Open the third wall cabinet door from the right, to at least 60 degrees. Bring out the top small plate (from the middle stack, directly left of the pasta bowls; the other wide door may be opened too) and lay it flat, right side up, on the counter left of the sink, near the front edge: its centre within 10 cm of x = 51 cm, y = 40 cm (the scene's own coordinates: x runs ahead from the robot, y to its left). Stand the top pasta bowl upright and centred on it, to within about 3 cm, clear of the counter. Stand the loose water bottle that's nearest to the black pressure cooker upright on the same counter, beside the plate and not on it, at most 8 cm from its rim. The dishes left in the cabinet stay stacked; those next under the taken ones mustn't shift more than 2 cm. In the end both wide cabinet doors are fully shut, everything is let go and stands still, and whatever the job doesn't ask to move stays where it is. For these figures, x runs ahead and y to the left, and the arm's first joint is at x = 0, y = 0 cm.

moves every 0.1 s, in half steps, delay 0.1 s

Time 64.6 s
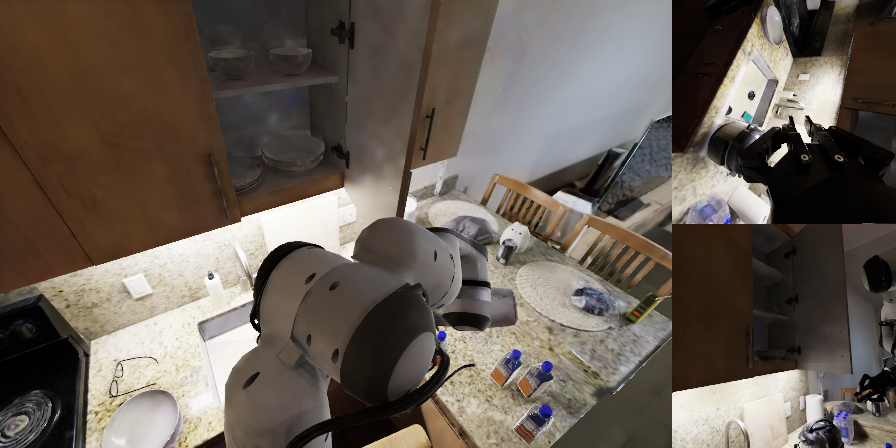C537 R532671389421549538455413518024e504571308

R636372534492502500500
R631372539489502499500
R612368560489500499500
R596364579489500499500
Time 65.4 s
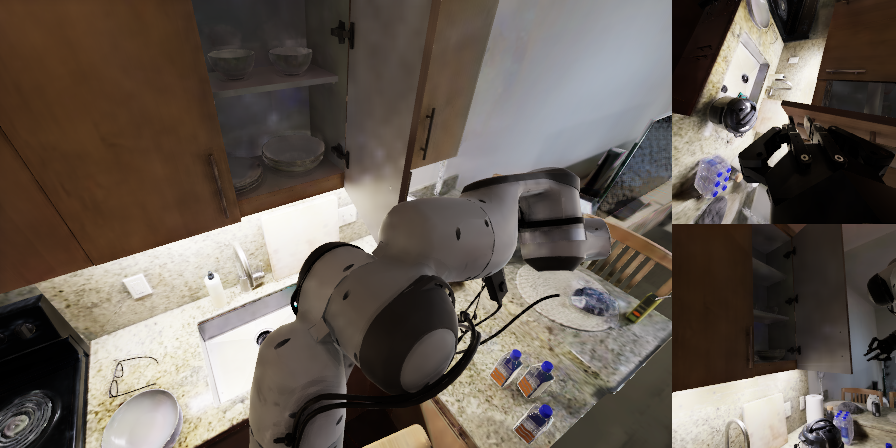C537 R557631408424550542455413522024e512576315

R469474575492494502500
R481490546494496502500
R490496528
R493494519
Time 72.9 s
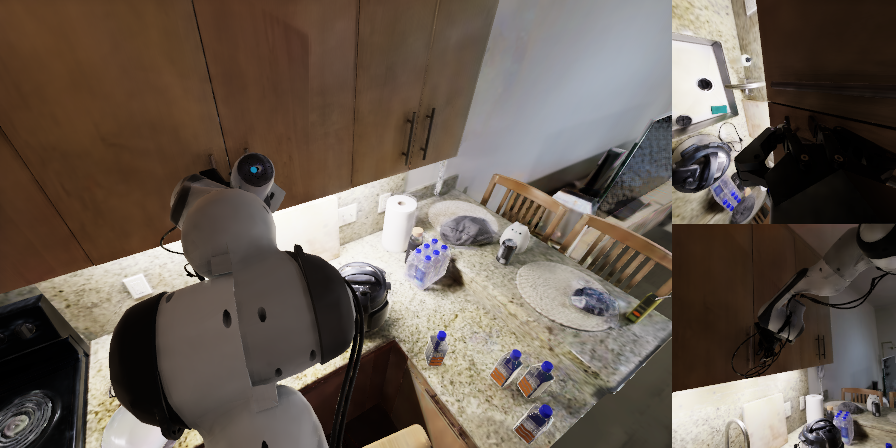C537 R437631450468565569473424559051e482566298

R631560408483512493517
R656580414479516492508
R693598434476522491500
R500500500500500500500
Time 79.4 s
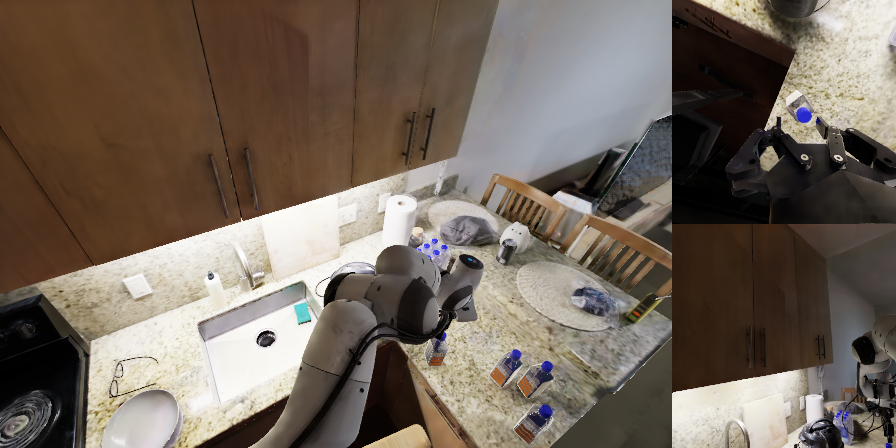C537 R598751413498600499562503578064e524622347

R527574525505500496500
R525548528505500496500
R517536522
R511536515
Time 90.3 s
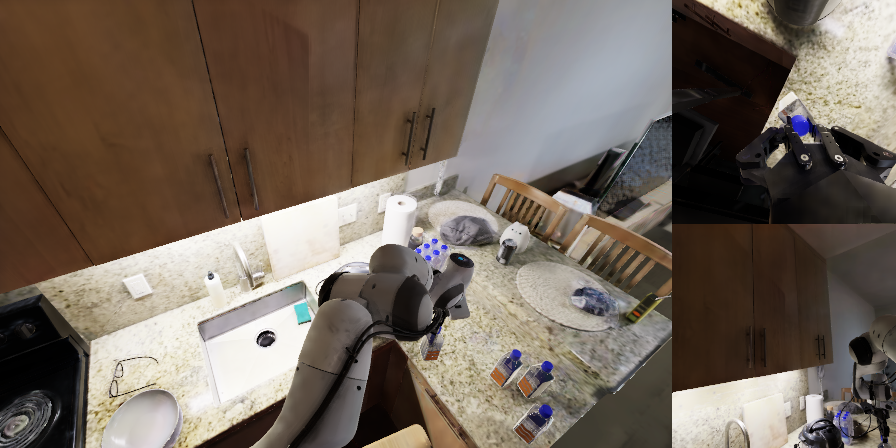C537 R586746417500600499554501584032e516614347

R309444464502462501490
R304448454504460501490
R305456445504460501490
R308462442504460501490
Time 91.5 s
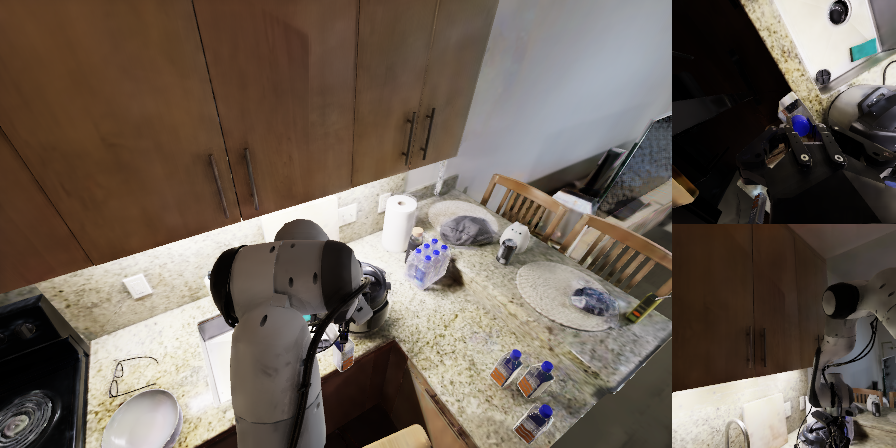C537 R500740401498600498497502600032e482585332

R335478446506462498490
R337480446506462498490
R337480446506464500490
R336482444506466500490
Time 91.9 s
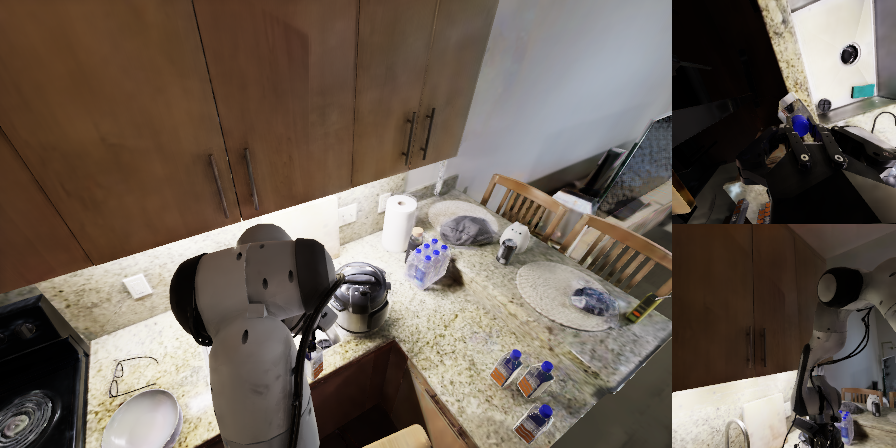C537 R477739393499600497478503597032e474582326

R338484443506466500490
R338484443508466500490
R338486443507466502490
R338488441507466502490
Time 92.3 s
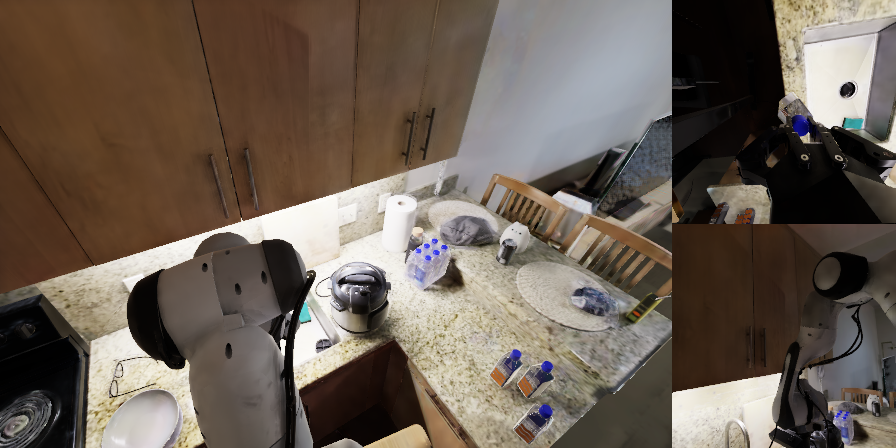C537 R447739382499600497456502590032e464581320

R339488441507466502490
R340490442507466502490
R339490445507466502490
R334492449505468503490
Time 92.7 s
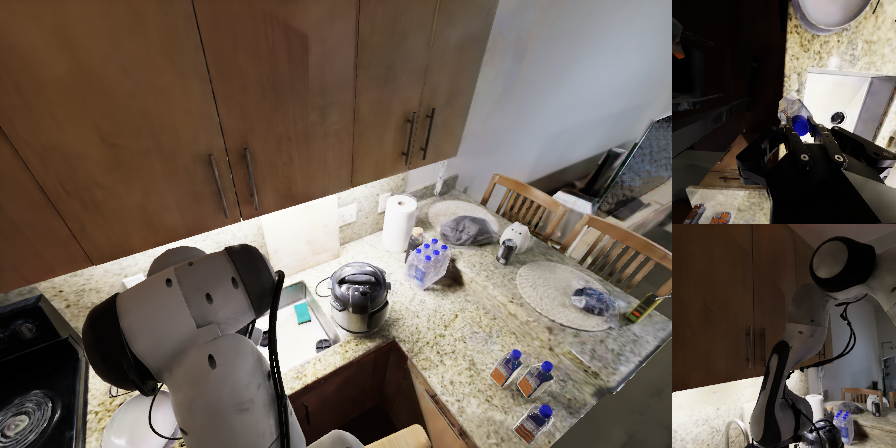C537 R425739371500600498441502581032e456581315

R339508459505470503490
R347526465502472501490
R374560478502476499490
R396586490502482499490
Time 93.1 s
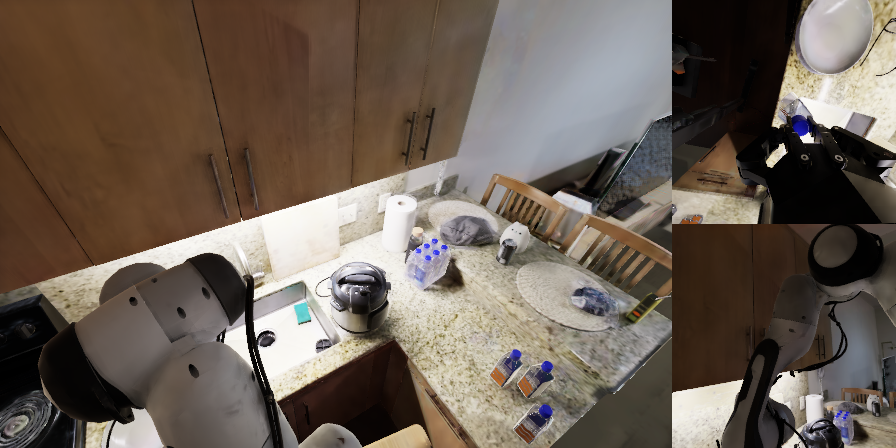C537 R401742360499600499427500568032e447585312

R426598504502488499490
R446598515502494501490
R463586524
R475572527
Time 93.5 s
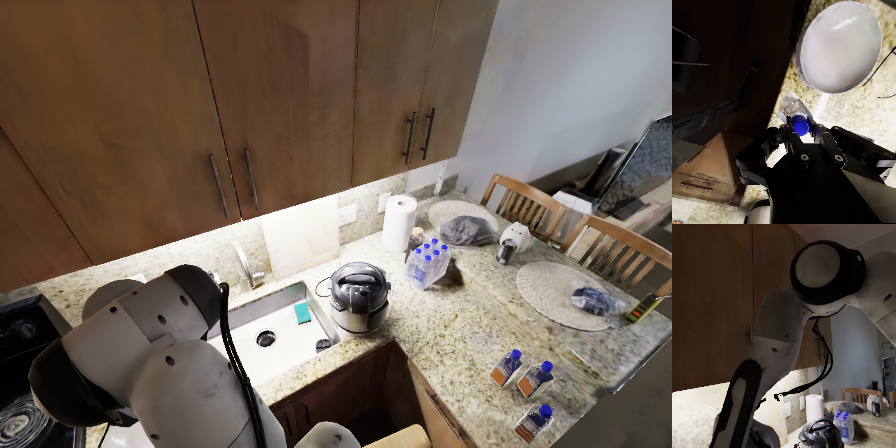C537 R395753358500600498424501565032e439593314

R481546527
R482524524
R484510522
R486502521
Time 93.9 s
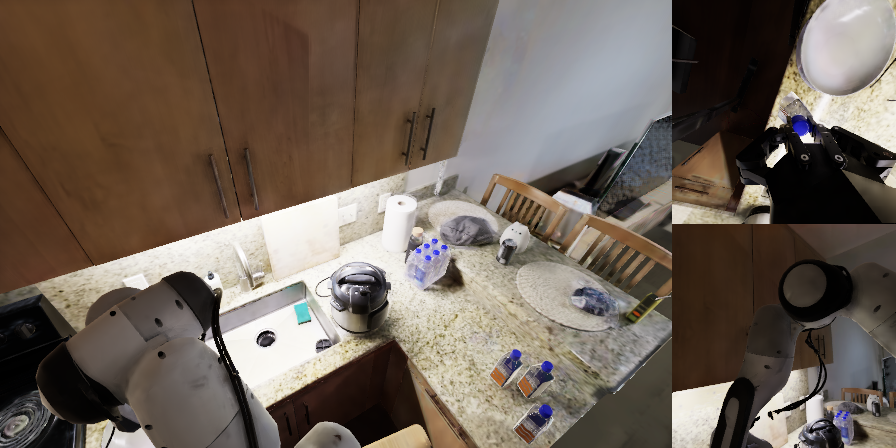C537 R394759359501600499424501564032e436598316

R487500519
R489500518
R492502515
R495504510
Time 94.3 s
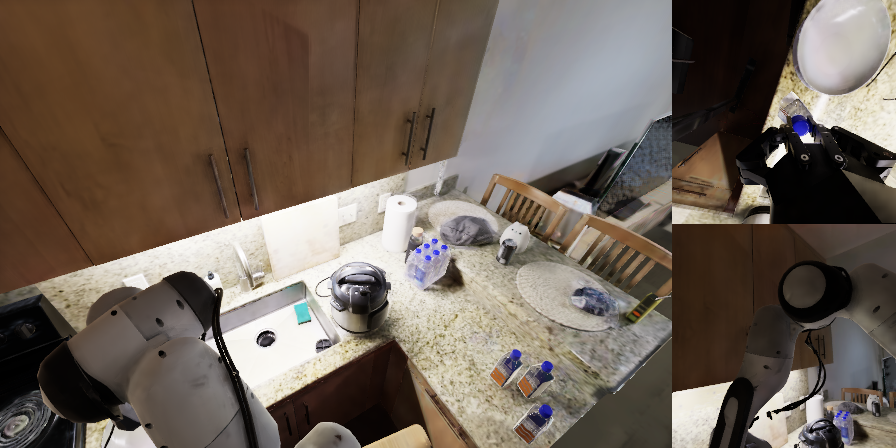C537 R393758361499600500424499565032e436599317

R497504505
hold
hold
hold
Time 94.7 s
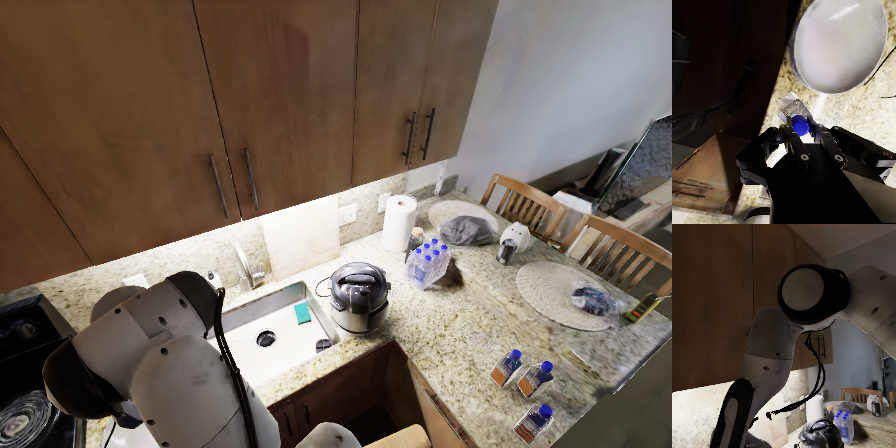C537 R392759362499600500424499565032e436599318

hold
hold
R502498499500500500539
R502498499500500500538
R502498499500500500538
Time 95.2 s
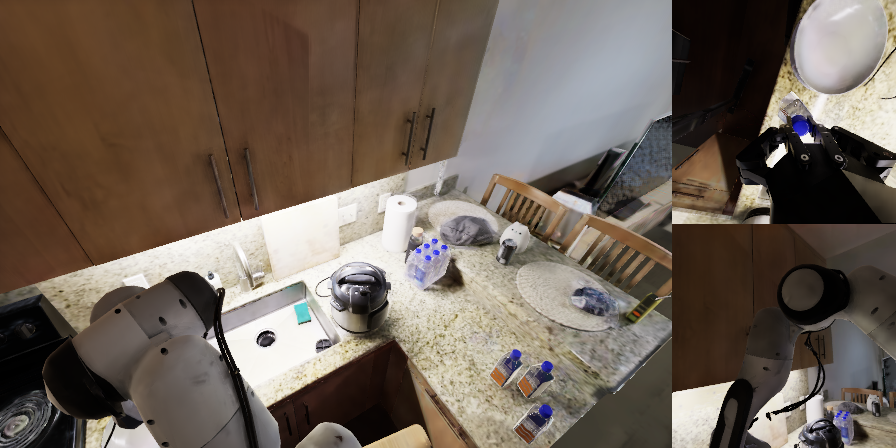C537 R392759362498600500424499565040e436599318

R503500497499500498530
R506502494498500499520
R506502494498500499511
R506502494
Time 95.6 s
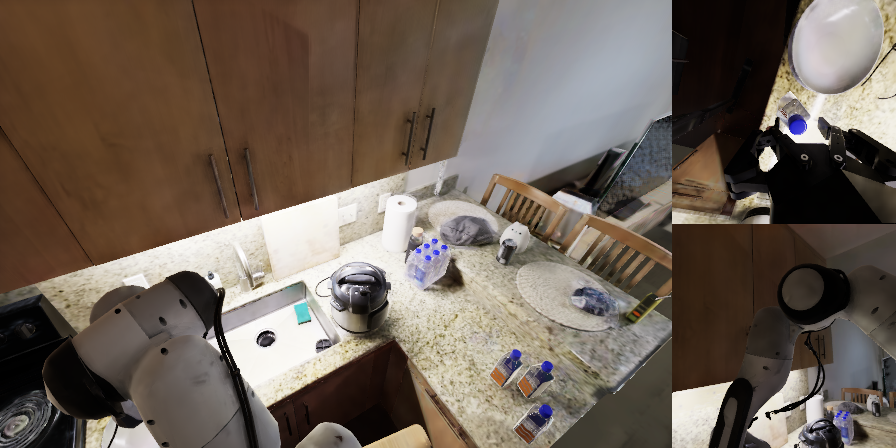C537 R391759362498600500424498565070e436599318

R506502494
R506502494
R506502494
R506502494
R505502496
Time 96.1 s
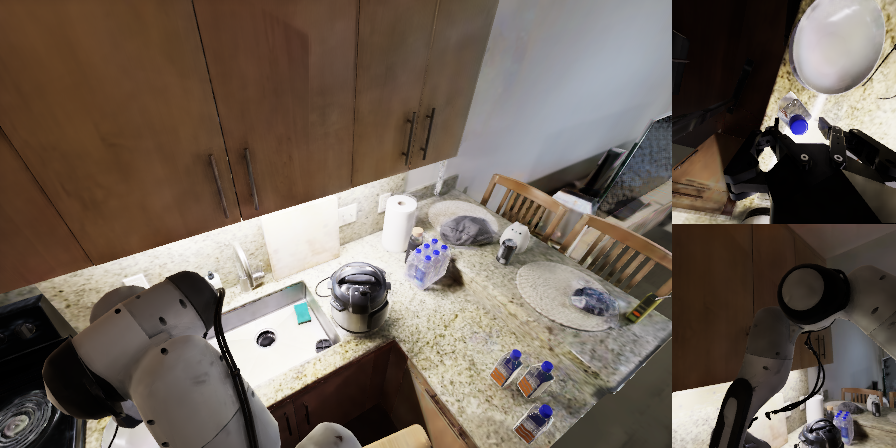C537 R392759362498600500424499565070e436599318

hold
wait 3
R498472501
R498444499
R505406494
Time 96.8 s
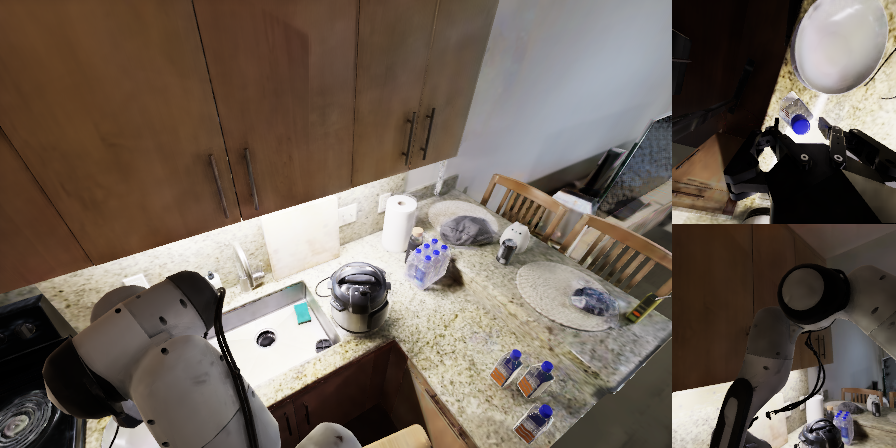C537 R392758362499600499424499565070e438597317

R515376487
R537360472
R555356456
R560376450
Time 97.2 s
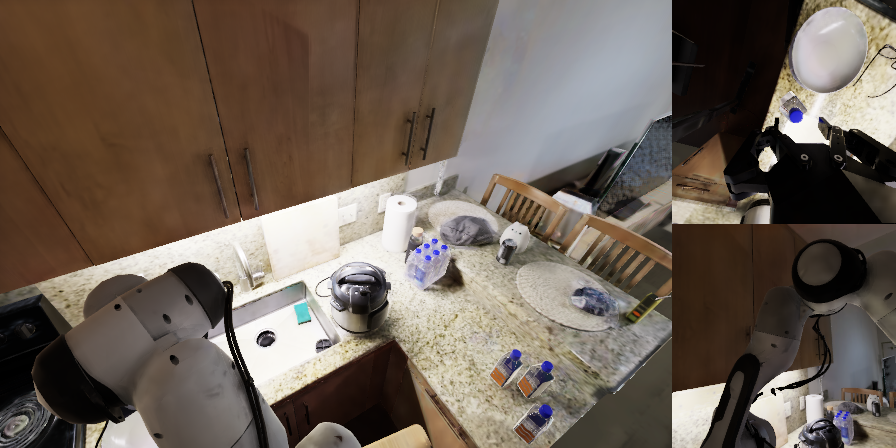C537 R394742360498600498424499565070e445587311

R556398451
R542434466
R528464481
R517484493505500496500
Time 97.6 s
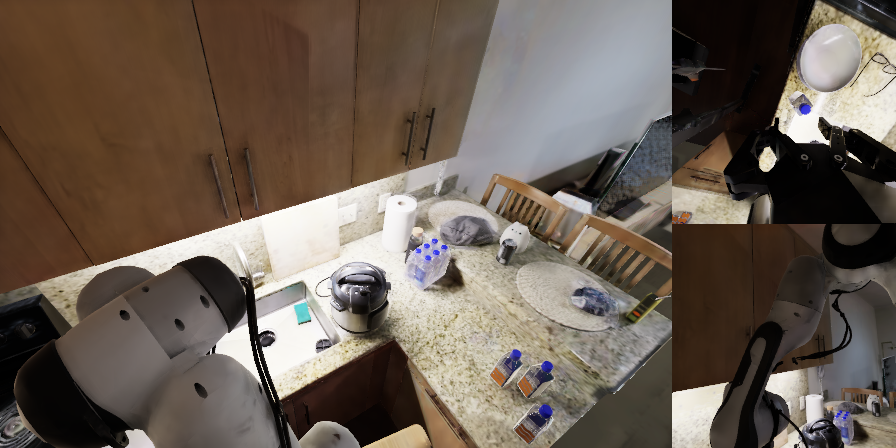C537 R400729354497600498424499565070e453577304

R508496500505500494500
R505498503505500494500
R502496506505502496500
R499496504
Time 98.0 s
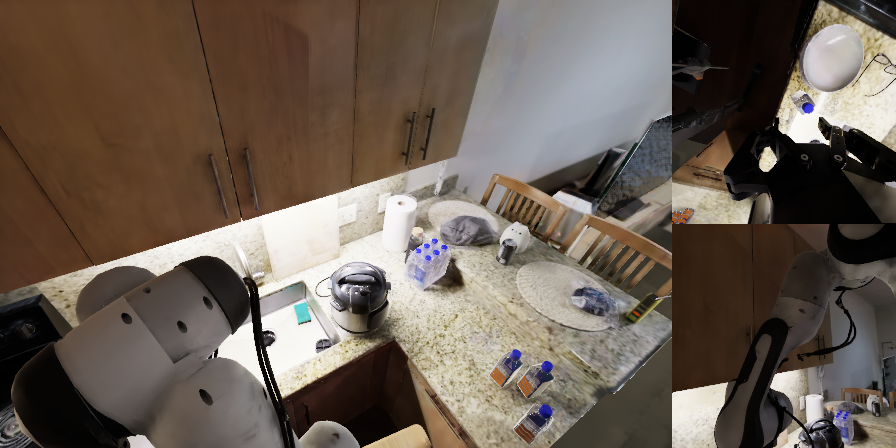C537 R401729354499600499424500565070e454576302

R499498504
R499498502
hold
hold
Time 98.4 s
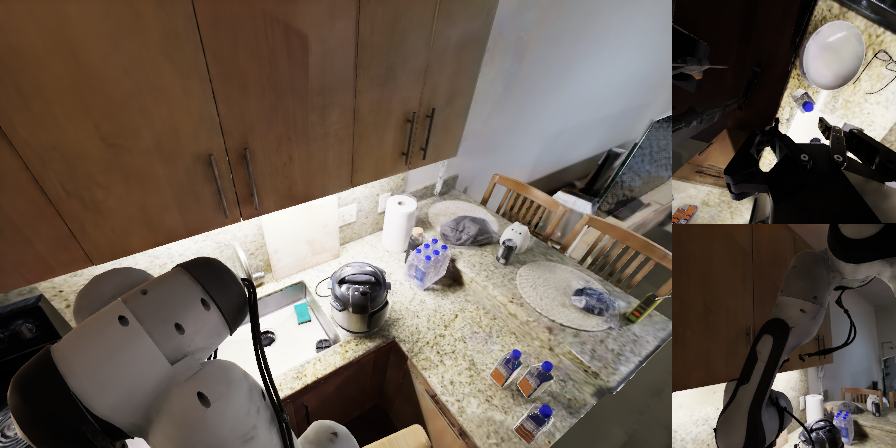C537 R401729354499600499424500565070e454576302

hold
hold
hold
hold
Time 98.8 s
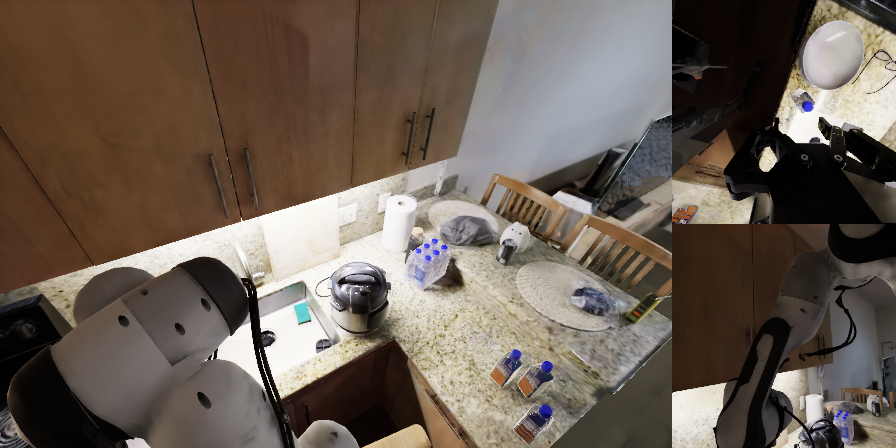C537 R401729354499600500424500565070e454576302

hold
hold
hold
hold
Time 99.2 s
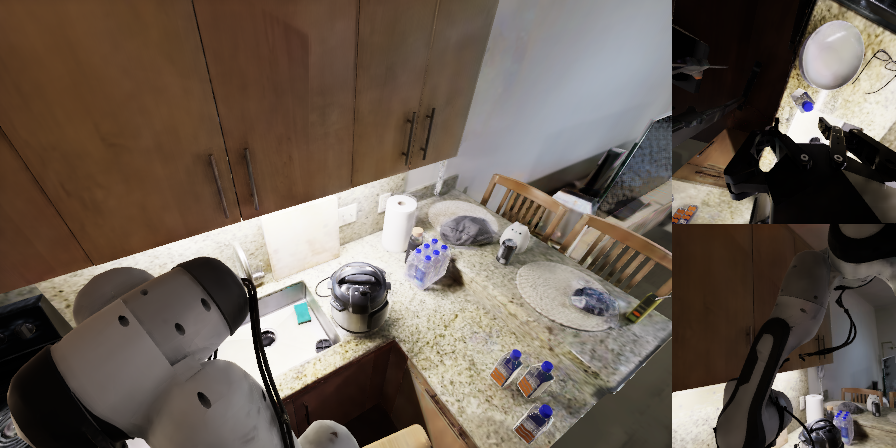C537 R401729354499600500424500565070e454576302

hold
hold
hold
hold
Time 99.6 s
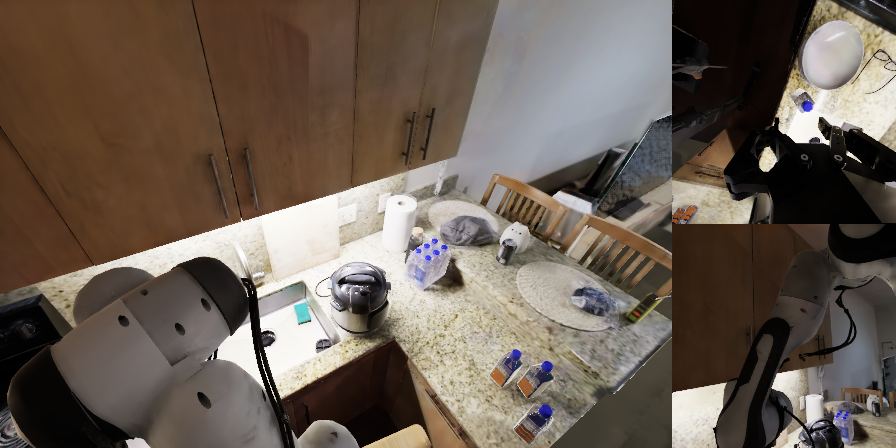C537 R401729354499600500424499565070e454576302

done
